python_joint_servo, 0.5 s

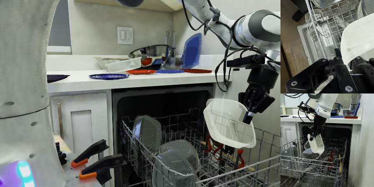R joints 24 58 -48 -83 40 98 4, 593 -103 -100, -39 10 -92, 55 82 -15, 15. Camera 2 -328 93, 59 78 -20, 80 -60 0
arm.servo_j([0.426, 1.016, -0.840, -1.446, 0.690, 1.704, 0.078])
arm.gripper.move(0.015)

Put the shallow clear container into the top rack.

arm.servo_j([0.376, 1.037, -0.799, -1.391, 0.731, 1.714, 0.058])
arm.gripper.move(0.000)
